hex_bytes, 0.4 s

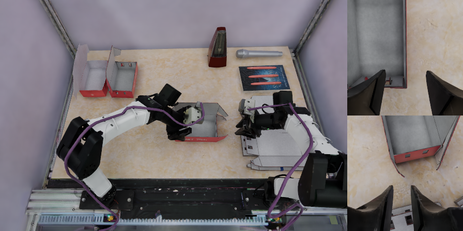R 218 848 408, -82 54 21, 25 1 97, 25. L 9 860 407, 64 76 -3, -4 -1 -100, 57. Camera 969, -3 87 49, 100 4 0

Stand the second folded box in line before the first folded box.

8047F97FA80A809801B6B80080B7FD7F28078075CE
